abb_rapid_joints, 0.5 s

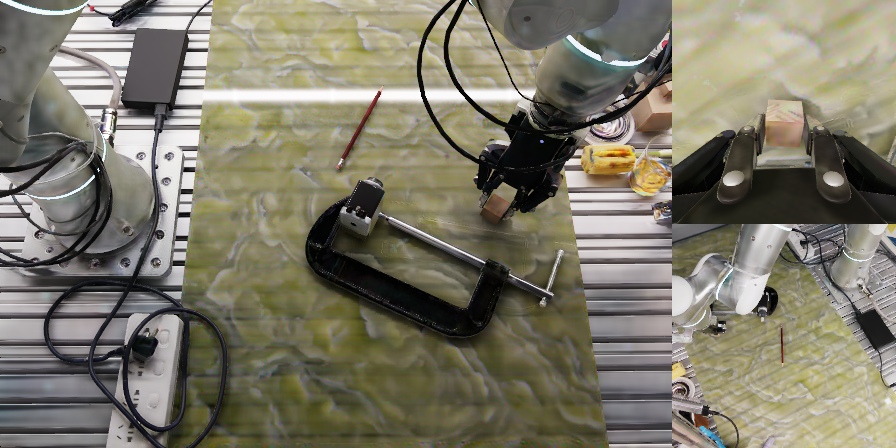R joints 10 -42 5 98 -18 37 -31, 606 -5 25, -16 -24 -96, 85 -53 -1, 31. Camera 358 -358 835, 0 37 -93, 100 0 0
MoveAbsJ [10.1,-42.2,5.5,98.4,-18.3,36.5,-31.1], vmax, fine, tool0;
g_MoveTo 30.7;

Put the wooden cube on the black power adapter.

MoveAbsJ [9.7,-36.1,6.7,96.9,-16.7,29.3,-33.0], vmax, fine, tool0;
g_MoveTo 0.4;
